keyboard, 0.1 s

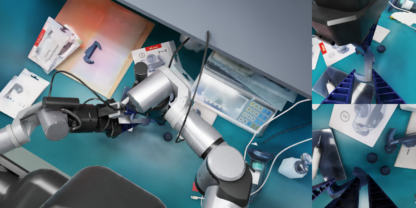R -9 1019 215, 0 100 1, 94 1 -35, 17. L -71 1017 211, 83 55 12, 14 0 -99, 37. Camera 1092, 0 97 25, 100 0 0

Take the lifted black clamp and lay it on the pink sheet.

R> z19 L> a1 w1 x37
